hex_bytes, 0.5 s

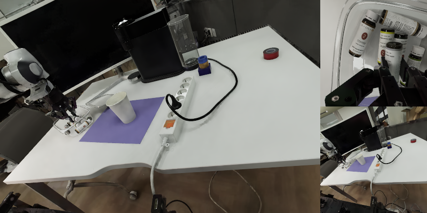R -580 326 641, -2 100 2, 50 -1 87, 23. Camera 376, -22 53 82, 93 38 0

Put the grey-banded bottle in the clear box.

7FF7FD82D800800800FFF
